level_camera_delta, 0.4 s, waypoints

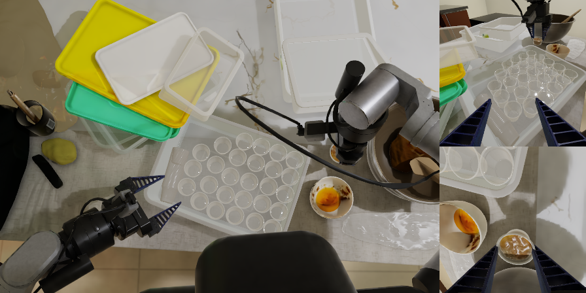R 297 1003 227, -2 99 -17, 10 17 98, 52. L -113 932 123, 80 31 51, 54 0 -84, 69. Camera 1068, 0 97 23, 100 0 0

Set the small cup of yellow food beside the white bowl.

R501538498499500500499 L500500500500500500501
